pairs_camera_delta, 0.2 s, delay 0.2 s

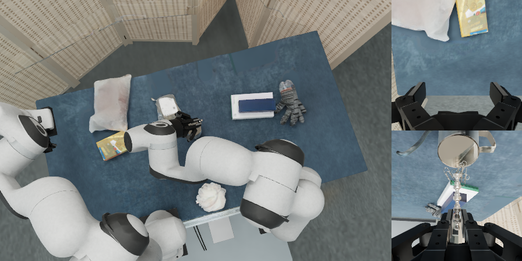R 2 -31 1187, 69 -21 69, -43 -89 16, 11. L -524 12 1059, 0 16 99, 26 95 -15, 85. Camera 1352, 0 -16 -99

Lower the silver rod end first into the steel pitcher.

R: position x=-4 y=+9 z=+46 rotation rx=+0.7 ry=-0.6 rz=+0.2 grip=-11 | L: position x=+0 y=+0 z=+0 rotation rx=+0.1 ry=+0.0 rz=+0.0
